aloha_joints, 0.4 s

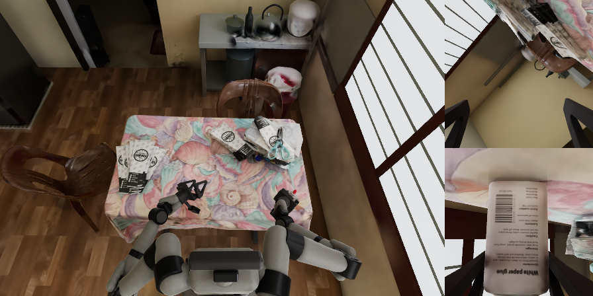R joints 6 77 -35 -130 -105 24 -74, 398 -362 72, 55 -62 -56, 74 67 -1, 55. L joints 27 51 6 -144 -98 -25 1, 414 99 204, 73 -66 -19, 37 62 -69, 89. Camera -117 24 1318, 54 -3 -84, -1 -100 2
[0.477, 0.896, 0.113, -2.514, -1.717, -0.432, 0.020, 0.99, 0.101, 1.346, -0.603, -2.276, -1.840, 0.416, -1.291, 0.61]

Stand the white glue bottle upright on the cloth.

[0.477, 0.896, 0.113, -2.514, -1.717, -0.432, 0.020, 0.99, 0.102, 1.341, -0.602, -2.273, -1.846, 0.416, -1.291, 0.50]
